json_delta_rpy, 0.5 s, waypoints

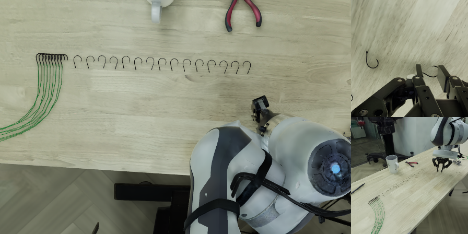R 526 -187 30, -1 3 -100, 92 39 1, 28. Camera 645 -10 751, -15 2 -99, 1 -100 -2

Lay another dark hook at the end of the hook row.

{"arm": {"position": {"x": 76.4, "y": 0.4, "z": 9.7}, "rotation": {"roll": -1.5, "pitch": -0.3, "yaw": -6.1}, "grip": 0.00}}
